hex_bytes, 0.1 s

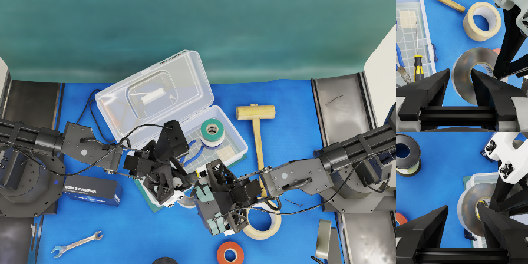R 16 774 168, -63 77 -2, -40 -31 86, 37. L -13 788 228, 66 75 3, 34 -27 -90, 26. Camera 1018, 2 91 40, 100 -2 0

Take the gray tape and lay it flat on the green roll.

8008008008008008006C8800800800800800800FFF
